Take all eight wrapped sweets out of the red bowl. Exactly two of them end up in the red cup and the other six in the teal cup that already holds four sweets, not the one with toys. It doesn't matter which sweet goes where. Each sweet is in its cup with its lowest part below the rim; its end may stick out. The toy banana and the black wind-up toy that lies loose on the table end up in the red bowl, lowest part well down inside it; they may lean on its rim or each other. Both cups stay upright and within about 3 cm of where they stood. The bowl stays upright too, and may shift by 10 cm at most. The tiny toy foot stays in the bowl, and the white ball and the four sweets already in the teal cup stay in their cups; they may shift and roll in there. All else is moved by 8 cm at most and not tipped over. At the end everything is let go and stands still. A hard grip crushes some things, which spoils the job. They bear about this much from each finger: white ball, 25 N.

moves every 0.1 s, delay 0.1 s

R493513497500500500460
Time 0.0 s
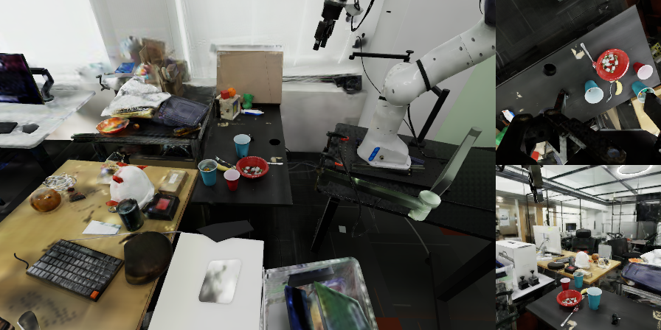C540 R574579529484599497448489415084e684523463

R486526495499500500460
R478537493499499500460
R480532494499500500460
R477533493498500500463
R475534492498501501472
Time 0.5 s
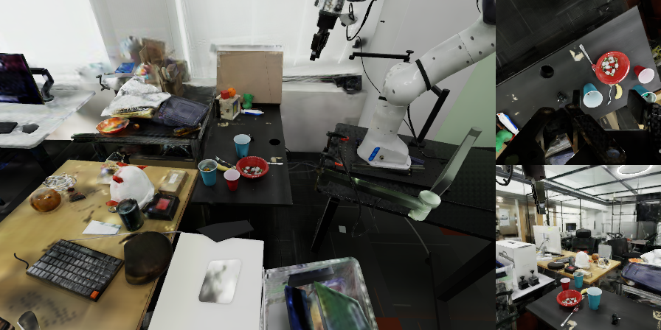C540 R571588527485599497449489415049e682522465

R472538491498501501482
R477531492498501501491
R477532492
R476534492498501501500
R473538491
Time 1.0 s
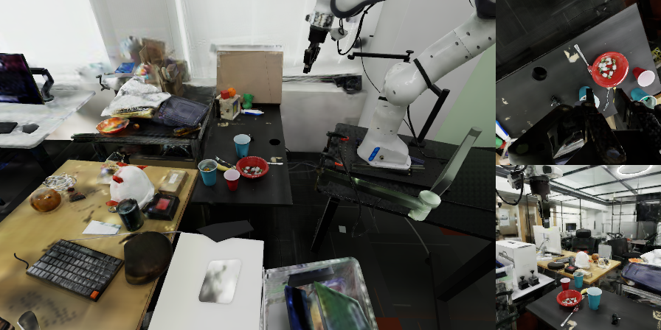C540 R563602524485599495450488414025e676518469

R478531493498501500500
R477533493
R475534493497501501500
R472539492
R477531493
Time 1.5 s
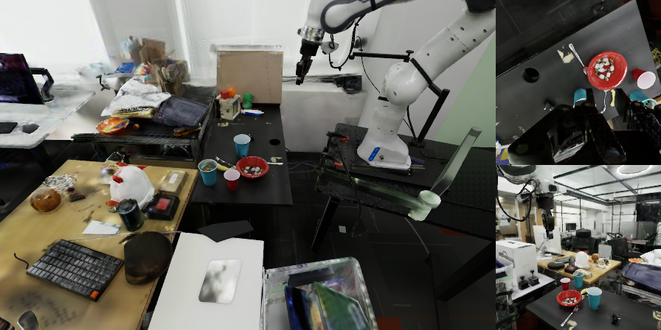C540 R557613522486599493450487414025e669515473

R477533493498500500500
R475535493
R472540492498500500500
R477533494
R477535494
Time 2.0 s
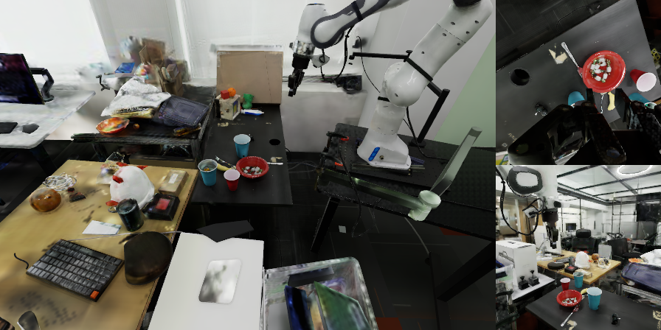C540 R549627519486599491450485414025e656512478

R475536494498500501500
R471539493
R476531495498499501500
R475533496
R473535496498498500500
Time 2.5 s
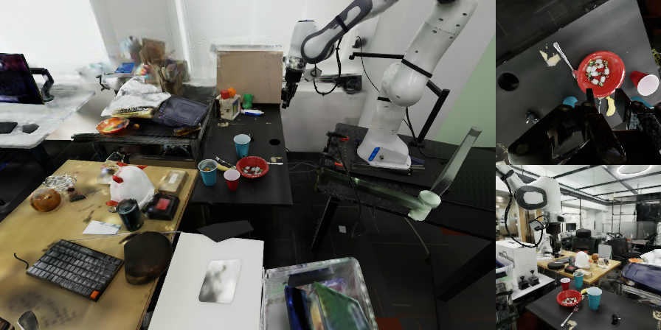C540 R544638516487599490450484415025e644511483

R469539495498498501500
R474532497
R473535497499498500500
R471536497
R468540496498498501500
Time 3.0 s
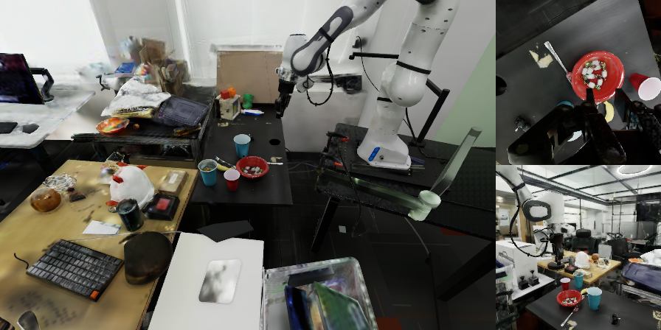C540 R537651513487598487450483415025e628513486

R473533497
R472536498
R471538498499498501500
R468541496
R473533497
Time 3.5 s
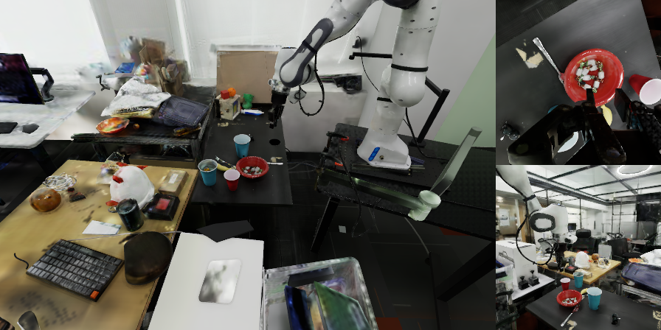C540 R529664511488598485451481415025e613518488

R473536497499498501500
R471538497
R469542496499498501500
R473534499
R473537499
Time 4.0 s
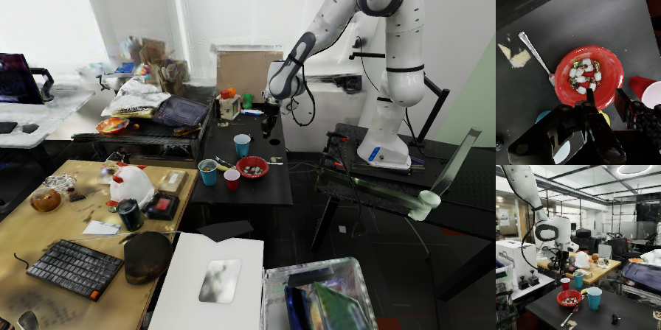C540 R522677507489598484452481414025e599526490

R471538499498499501500
R469542498
R473534499
R473537499
R471538498499499502500
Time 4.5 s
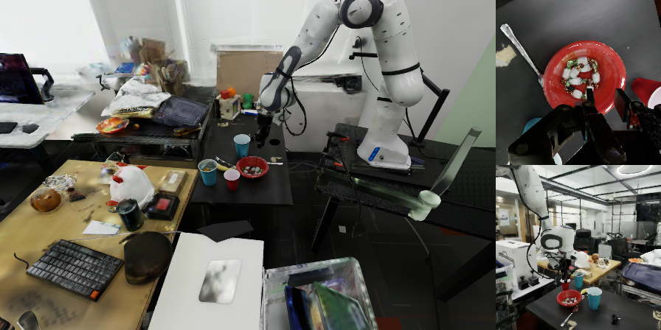C540 R516688506491598482452480414025e589535493

R470540497498499502500
R473534498498499502500
R475532499498499502500
R477528500499499503500
R478524500499499503500
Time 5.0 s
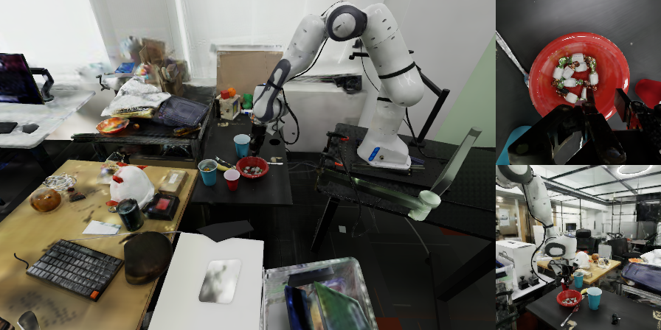C540 R510701503492598481453479414025e580545495

R480521500499499503500
R482518500
R484514501
R485512501
R486511501
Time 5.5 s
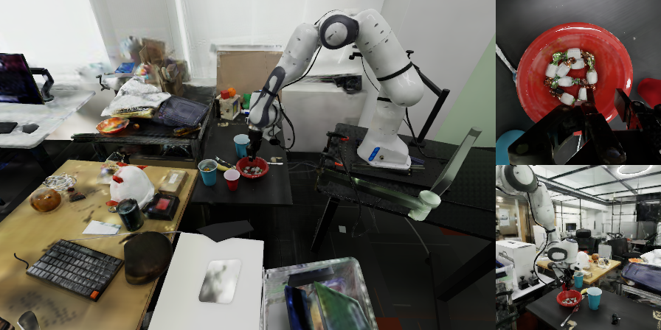C540 R506707502491598480454478414025e576551496

R487511501
R487511501
R489508501
R490506502
R491503502
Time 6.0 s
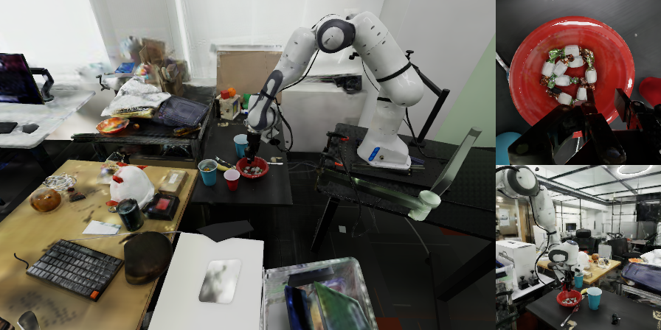C540 R504709502491597480454478414025e575554496

R492502502
R493501502
R493501502
R494502502
R496502501
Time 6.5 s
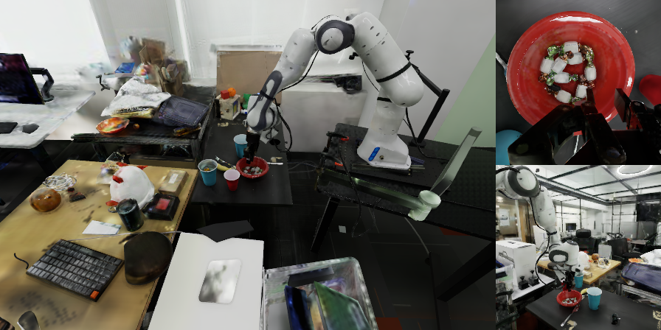C540 R503710502490597480454477414025e574555496

R498501501
hold
hold
hold
hold
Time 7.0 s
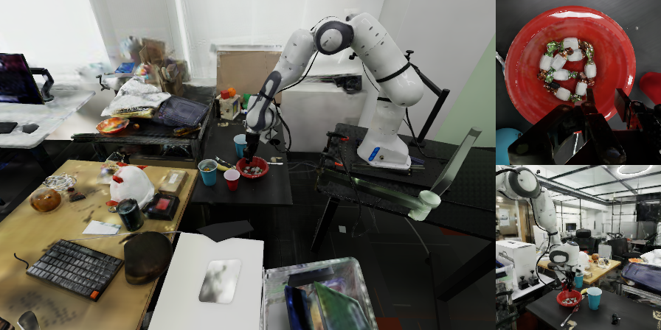C540 R502710502489597480455477414025e574556496

hold
R503513495502500498500
R504527490504500497500
R505536487505500497500
R503540489506501497500
R501538494506501497500
R499532499505502497500
R498525503504502498500
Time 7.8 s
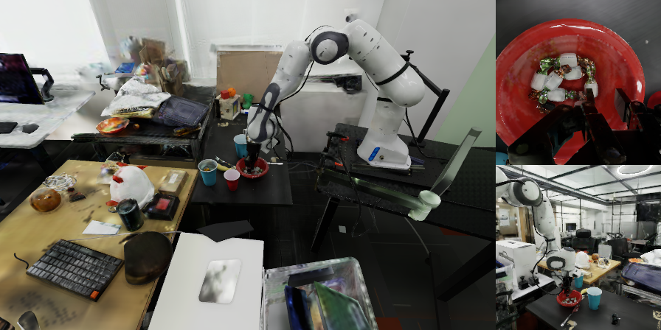C540 R504721498492598483456481412025e570563493

R497519504504502498500
R497515504503502499500
R498513503503502499500
R498510502503502499500
R499510502503502498500
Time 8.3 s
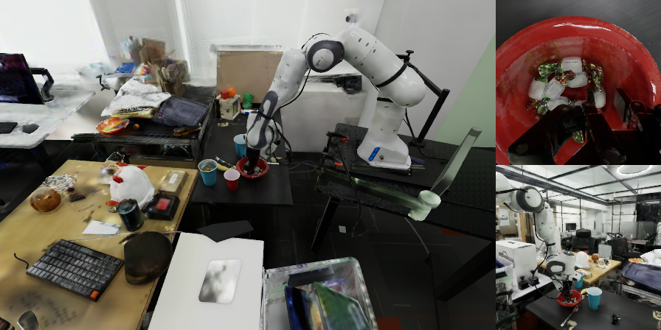C540 R504728498492598484455483412025e567569492

R498510501503501498500
R498510502503501499500
R499508502
R499505502
R499503502
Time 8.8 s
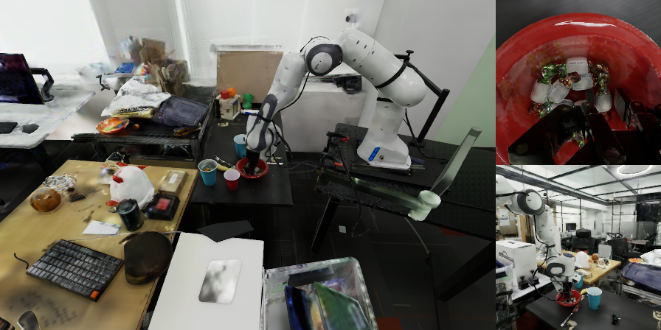C540 R504730498493599485455483412025e567572492

R499502501
R500502501
R500503501
R500503501502501498474
R500502501501501499474
R501502501501500499477
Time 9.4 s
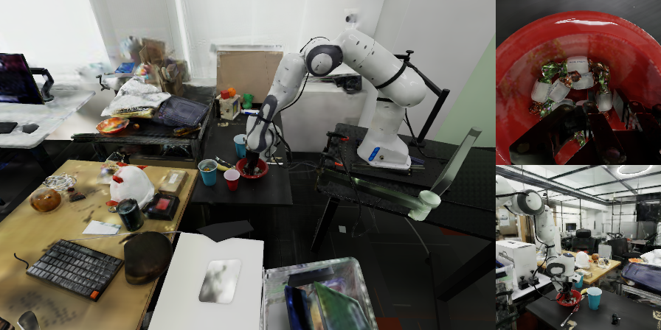C540 R503731498493599487454485413016e566572491

R501502501500500499484
R502502501500500499484
R502502501500500499484
R502502501
R502502501
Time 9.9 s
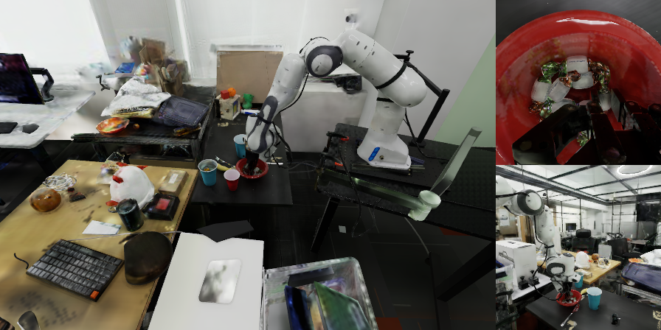C540 R503731498493599487454486413016e566572490

R502502501
R502502501
R502502501
R502502501
R502502501
R502502501
R502502501
R502502501
R502502501
R502502501
R502494501
R502486501
R502466501
R502447500499501498490
R502427503499502496490
R504412505499503494490
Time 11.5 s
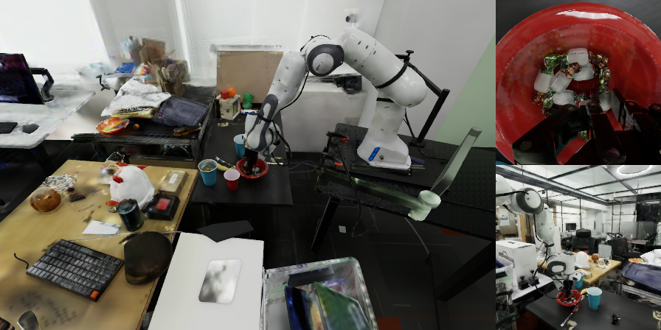C540 R501725500494599489453487413016e568567488

R508427503499502494490
R508431514499503494490
R508437525499503494490
R506448536499504493490
R503455539498504494490
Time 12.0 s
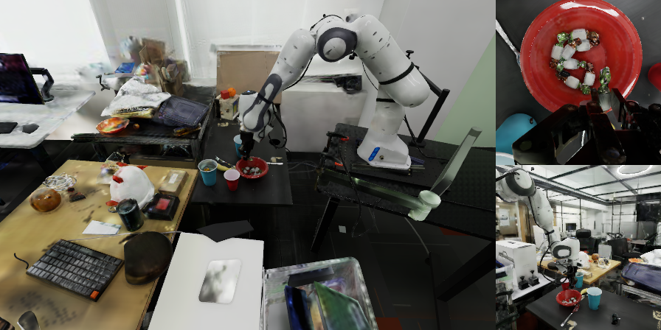C540 R499704507499600490449491414016e573555485

R498462539498503495490
R498473525497502497490
R496478525497502497490
R494480528497502496490
R491480535498502496490
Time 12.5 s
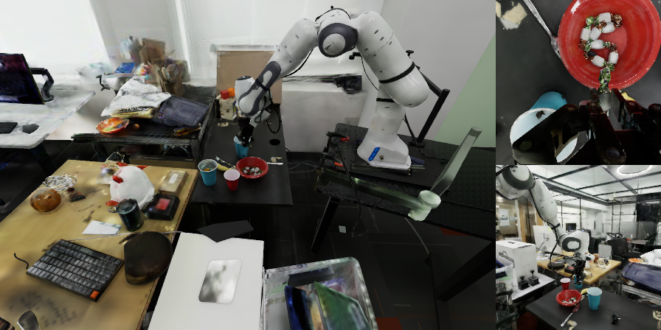C540 R498694522504600491446495416016e575552489

R492484528498502497490
R491491531498502497490
R490496533497502496490
R488499539497502496490
R489499530498502497490
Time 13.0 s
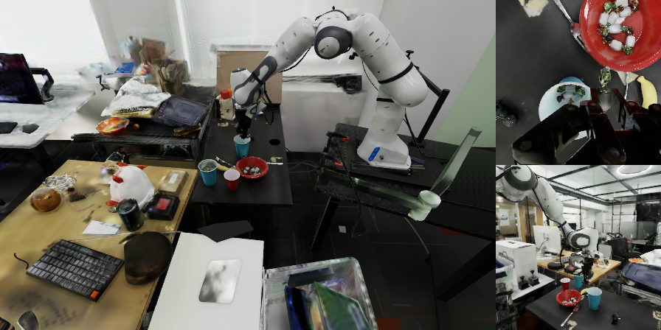C540 R495691534508599491443497418016e574555493

R489511526498502497490
R490523520498502496490
R490531518498502496490
R491526514498502497490
R492524509497501498490
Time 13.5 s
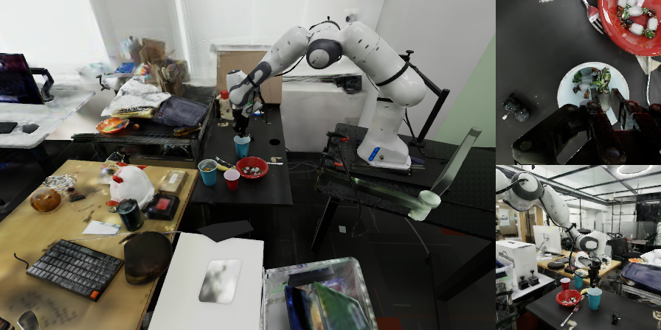C540 R493698544512599492441500419016e570565498

R493520504497501499490
R494516500497501500490
R495513498497501500490
R495510498497501501490
R494507498496501501490
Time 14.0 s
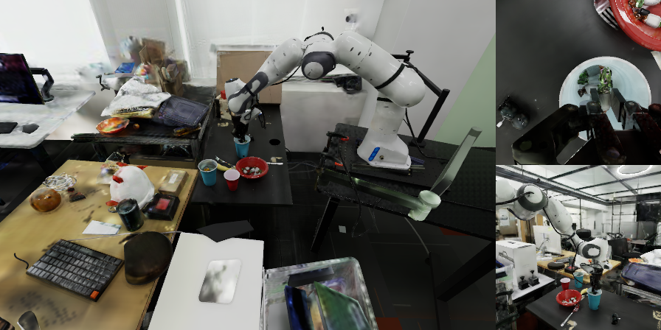C540 R493708546515599492441503420016e568575500

R494505498496501501490
R494504498496501501490
R495503498496501501490
R496503497496501501490
R496500497496501501490
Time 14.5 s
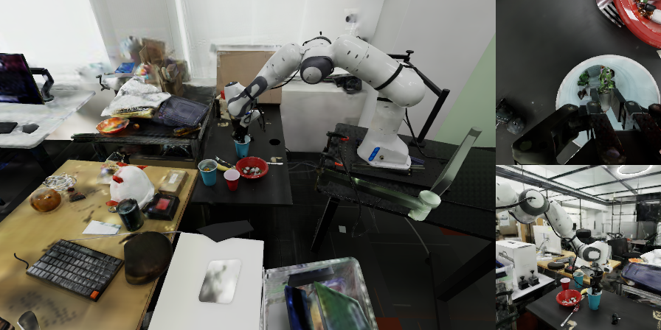C540 R493712546516598492441503420016e567579501

R496497497496501502490
R495495497496501502490
R495493497496501502490
R495493497496501502490
R495493497496501502490
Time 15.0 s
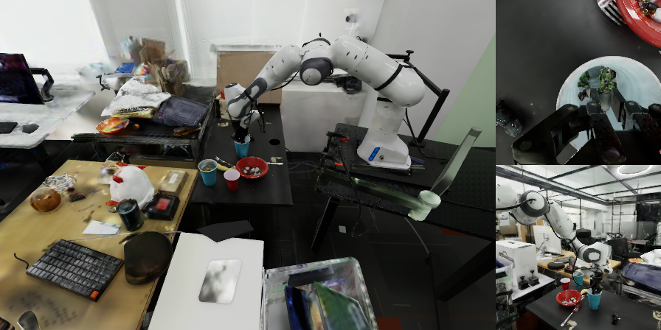C540 R492713546516598492441503420016e567580501

R497494497497501501490
R499494498
R500495497
R501496497
R501497497
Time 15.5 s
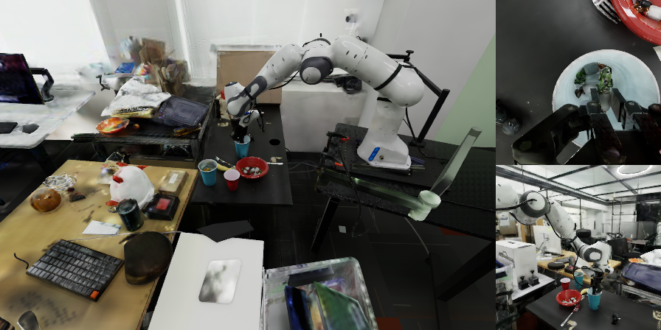C540 R491712546514598490440500420016e567580503

R502497498
R502498499
R502499500
R503500500
R503500500
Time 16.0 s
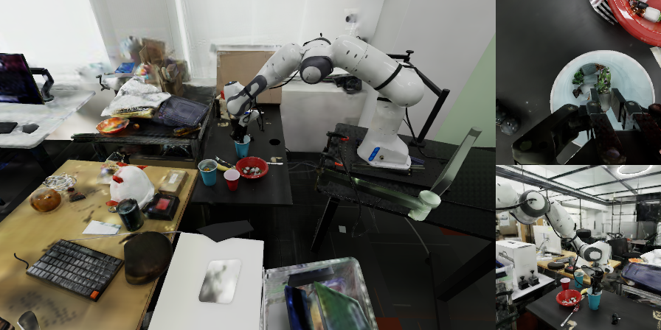C540 R491712546514598489440500420016e568580503

R503500500
R502500500
hold
hold
hold
hold
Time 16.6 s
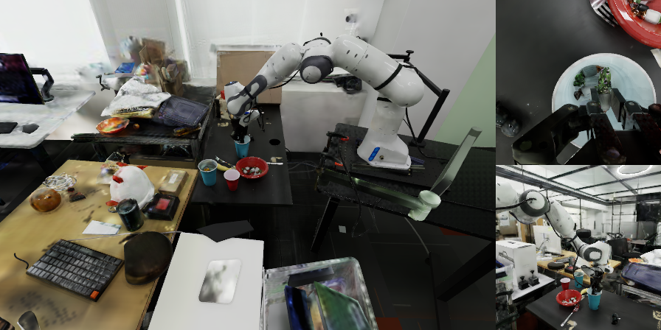C540 R492712546515598489439500420016e568579503

hold
hold
R499500500500499501514
R499500500500500501507
R499500500500500501507
hold
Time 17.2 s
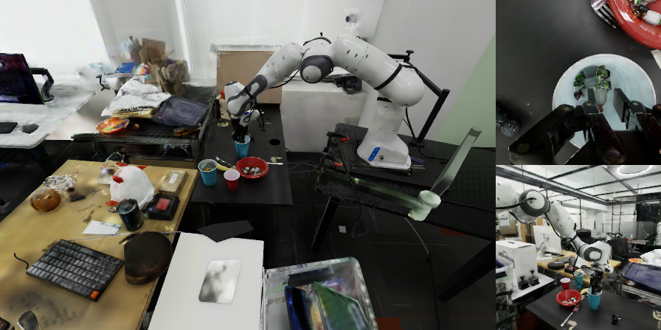C540 R492711545515598489440500420023e568578502

R499479500
R499457499501501502500
R501446482502503503500
R505442466503504504500
R510458452503505503500
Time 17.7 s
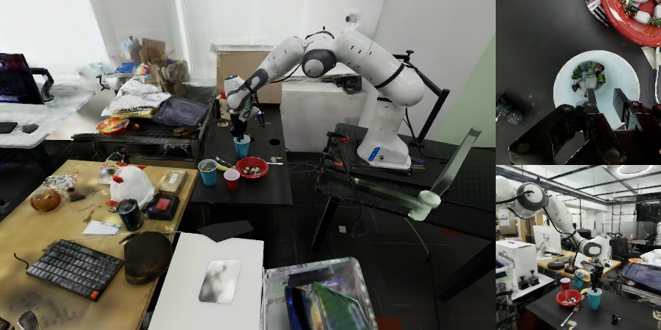C540 R490700543511599490440499420023e569570499

R514474445503507503500
R515487447503507502500
R515498450503508503500
R513503453503508503500
R511505455502508503500
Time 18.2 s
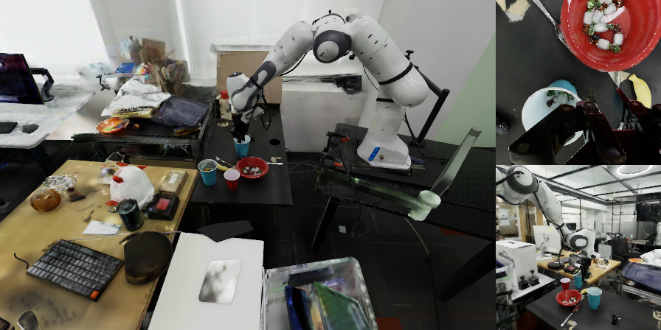C540 R492694525507599493437499422023e572556490

R508513459502508504500
R506520463502508504500
R504525468502508504500
R502521478501507503500
R498523487501506503500
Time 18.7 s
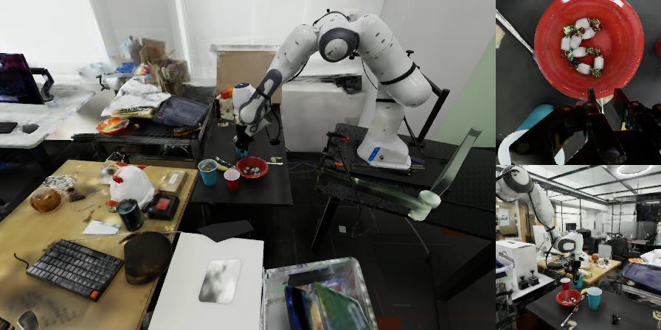C540 R497700509503600496433499425023e573554482

R495524495501506502500
R493526499501506502500
R492526499501506502500
R491524499501505502500
R490522498501505502500
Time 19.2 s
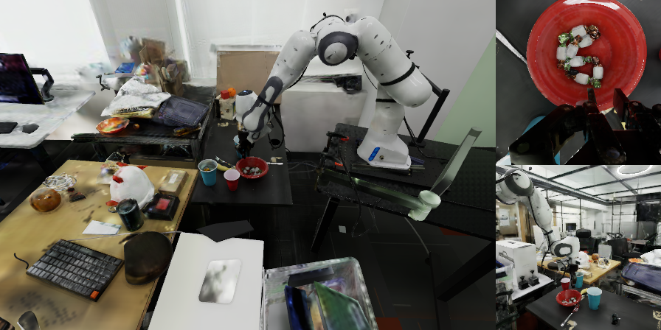C540 R498706508501600498432499427023e572556480

R489519498500505502500
R488518498500505502500
R488518498500505502500
R487518498500504502500
R487515499500504502500
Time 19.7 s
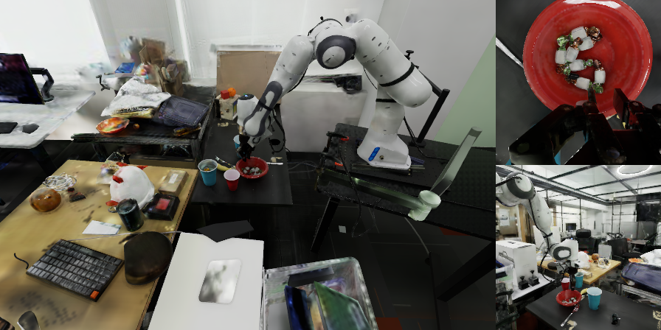C540 R499710507501600499431499428023e570558480

R487513499500504502500
R487510500500504502500
R487509499500504502500
R487509499499504501500
R488509499499504501500
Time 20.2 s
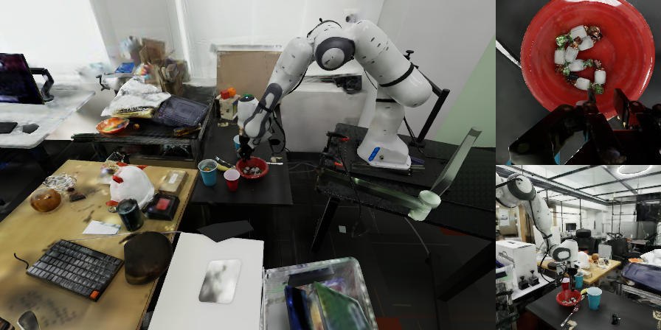C540 R498711507500600499430499428023e570560480

R489509499499503501500
R493507500
R496504501
R498501501
hold
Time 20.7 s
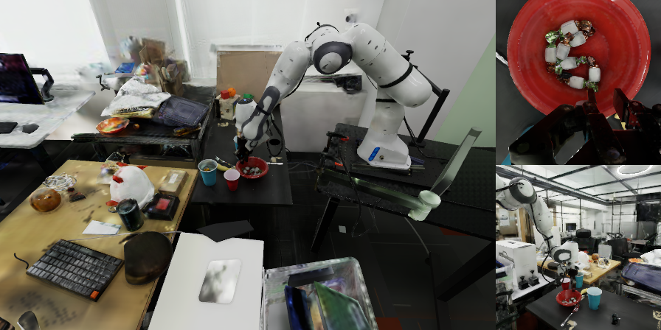C540 R495713507499600499428498430023e569563480

R501497500
R502497499
R503498499
R503498498
R503498499
R503497499
R503497500
R503497500
R503497500
R503497500
R503498500
R502498500
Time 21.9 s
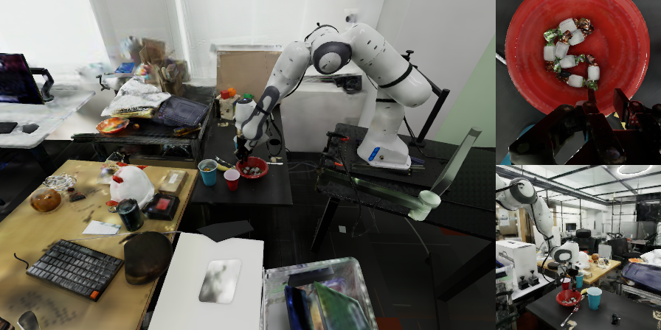C540 R495713507498600498428498431023e568563481

R502499500
hold
hold
hold
hold
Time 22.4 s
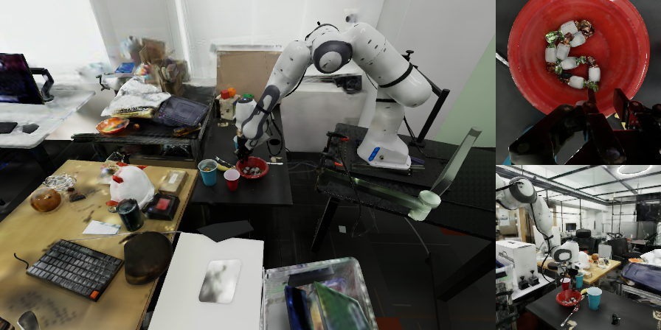C540 R496713507499600498428498431023e569562481

hold
R503514497501496499500
R507526494501493499500
R508532493501492499500
R505537496502493500500
R500536500503495501500
R495533503503496502500
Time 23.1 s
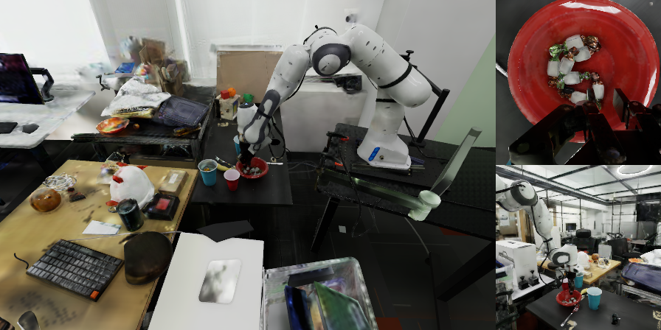C540 R500719504502600497433499426023e568565480

R491530504503497502500
R489526504502497503500
R488523504502498503500
R489521504502498503500
R489520504502498503500
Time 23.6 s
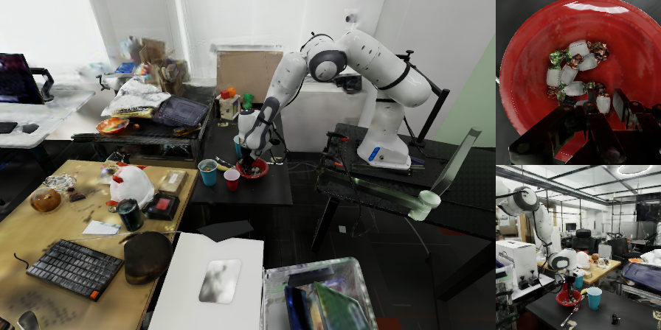C540 R501726504503600498435500424023e566570481

R489520504502499503500
R489519504502499503500
R489517504502499503500
R489514504502499503500
R490512503502499503500
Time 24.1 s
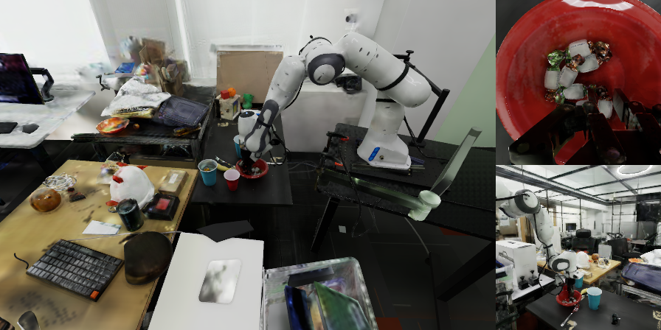C540 R501729504503600498435500424023e565573481

R490511503502499503500
R490511503502499503500
R492510503
R495508503501500501477
R497505502501501501477
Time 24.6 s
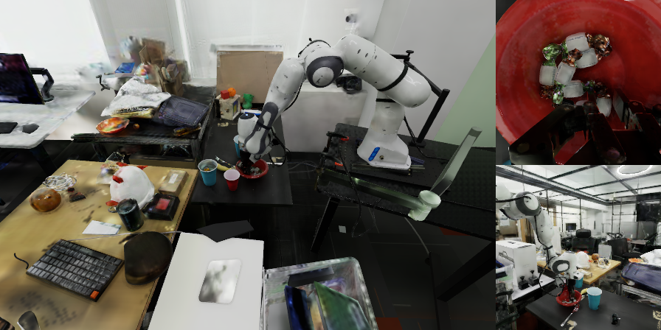C540 R499731504501600499436500423021e565575481

R499501501500501500480
R501502501500501500484
R501502501500501500484
R501502501500501500484
R501502501
R501502500
R501502500
R501502500
R501494500
R501486500
R501468500500497499490
R502450500500494498490
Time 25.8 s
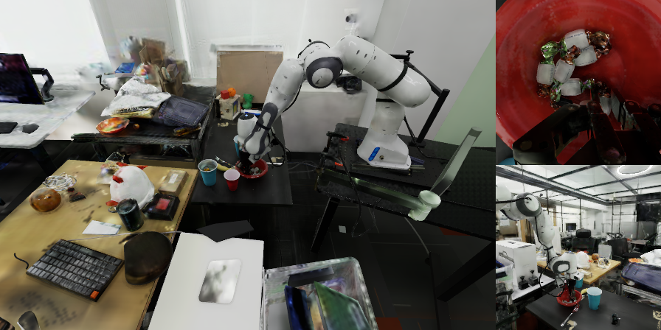C540 R498731505500600499437499423016e565575482

R503429499499487497490
R509414498497482495490
R514428496497485494490
R518427501496483493490
R520428506497481493490
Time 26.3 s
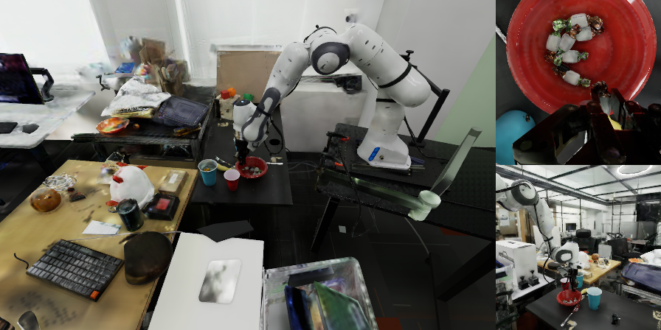C540 R494711506501600499450500413016e569562484

R518433524497478492490
R515437540497476492490
R513454548497478493490
R510470549497480494490
R506482546497481494490
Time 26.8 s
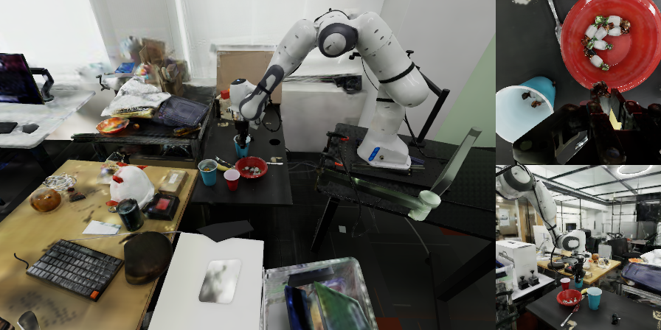C540 R495694519507600499472501404016e574552489

R503492541497481494490
R499499538497482494490
R496504538497482494490
R495514535498482494490
R495522532498482495490
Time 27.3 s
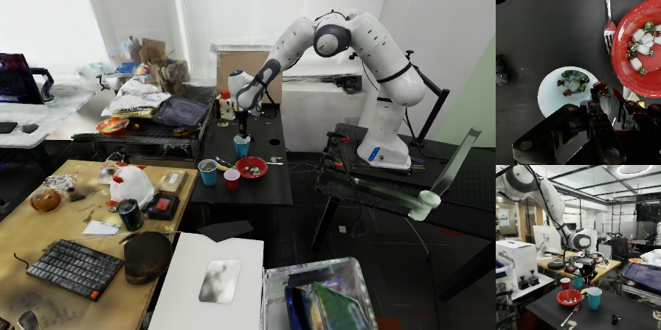C540 R496693538512599501492502400016e574556498

R494526527498482495490
R495519516498487496490
R495518506498490496490
R495515499498493497490
R496513495498494497490
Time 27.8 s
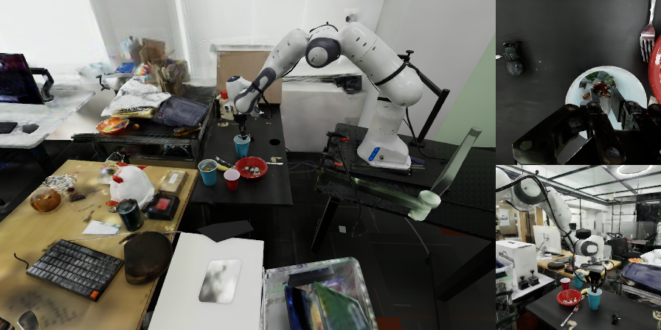C540 R495704548515599503508502400016e571567504

R497512494498495498490
R498509495498496498490
R498506496498496498490
R498504497498497499490
R498502497498497499490
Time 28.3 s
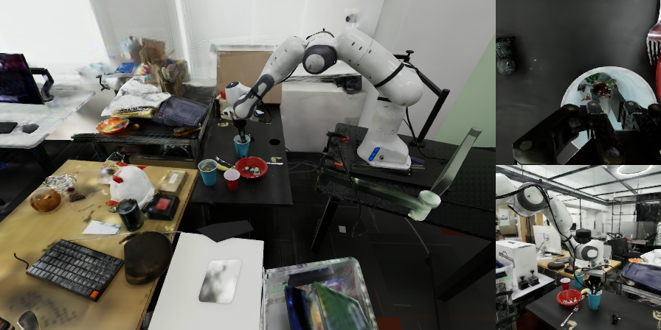C540 R495710547517599503511501401016e569573504

R498502497498497499490
R497502496499497499490
R497500496499497499490
R497497496499497499490
R497495496499497499490
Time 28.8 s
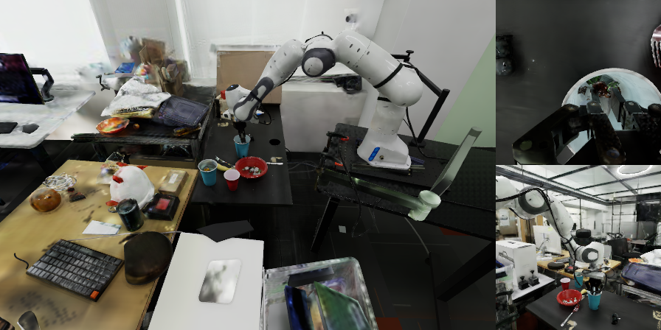C540 R495713548517598503512501401016e569575505

R497493496
R497492496
R498492495
R499493495
R501494496
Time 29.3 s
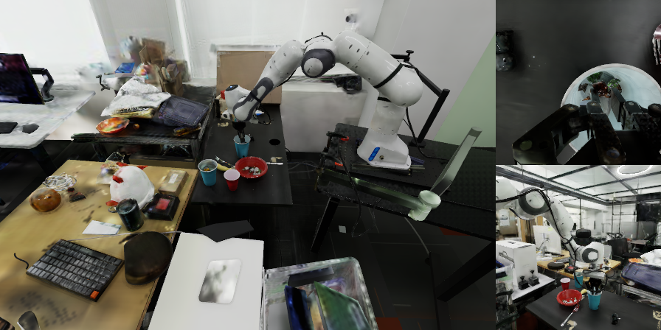C540 R494713548517599503514501401016e569576505

R502495497
R502496497
R502496498
R502497498
R502497499
